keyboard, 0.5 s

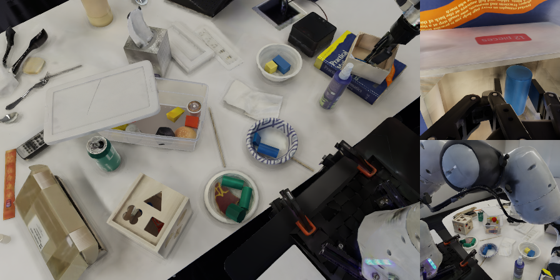R 519 757 674, -36 93 -8, -45 -25 -86, 37. Camera 830, 0 89 46, 100 0 0

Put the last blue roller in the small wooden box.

-
